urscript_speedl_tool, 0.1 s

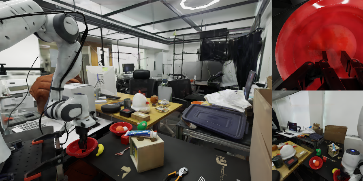R -323 496 714, -2 100 -1, -18 1 98, 30. Camera 519, 0 19 98, 100 2 0

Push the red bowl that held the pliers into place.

speedl(in_tool([-0.029, 0.004, -0.003, 0.00, 0.00, 0.00]), a=5)
rq_move(166)
